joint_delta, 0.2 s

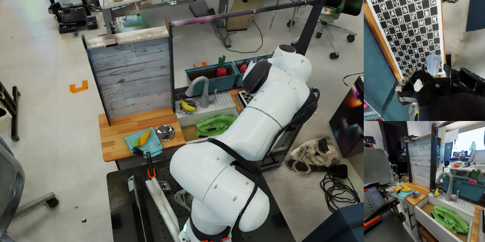R joints -53 69 19 -69 -21 134 -113, 563 -465 91, 1 4 -100, -99 14 -1, 61. Camera -274 148 1166, 60 -14 -79, -22 -98 0

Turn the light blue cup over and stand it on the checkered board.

R485579537614539416434499
